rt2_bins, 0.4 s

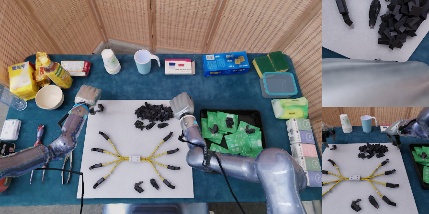R 509 -116 58, 0 0 -100, 89 46 0, 43, tips -25 87 123, -39 125 139, -48 81 99, -53 75 77, -67 75 62. L 542 265 48, 0 1 -100, 98 -18 0, 57, tips 0 82 130, 15 130 149, 21 86 90, 34 80 75, 51 84 68. Camera 222 -29 840, 37 1 -93, 1 -100 0

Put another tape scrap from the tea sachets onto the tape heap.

0 154 148 117 127 129 136 171 128 128 128 128 128 128 128 128 128 128 128 128 128 128 128 128 127 128 128 129 128 114 128 128 128 128 128 128 128 128 128 128 128 128 128 128 128
